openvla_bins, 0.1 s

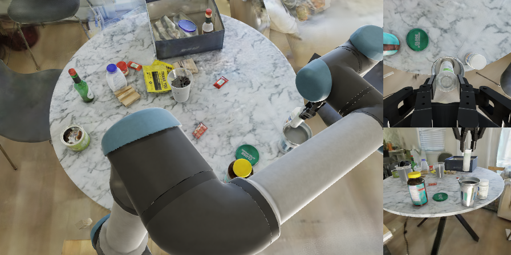R 341 -51 801, -6 42 91, 58 -72 37, 32. Camera 943, 0 -46 -89

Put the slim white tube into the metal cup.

130 130 130 128 127 127 1
